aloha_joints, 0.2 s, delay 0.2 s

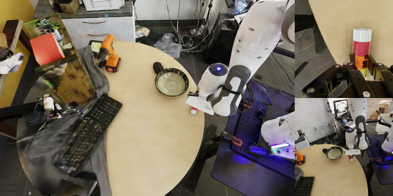R joints -6 39 -2 -151 -2 190 85, 368 -45 18, 0 0 -100, 100 -3 0, 29. Camera 431 450 915, 21 -41 -89, -89 -45 0
[-0.098, 0.679, -0.030, -2.631, -0.031, 3.308, 1.486, 0.33]

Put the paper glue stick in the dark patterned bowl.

[-0.102, 0.680, -0.027, -2.631, -0.017, 3.308, 1.473, 0.00]
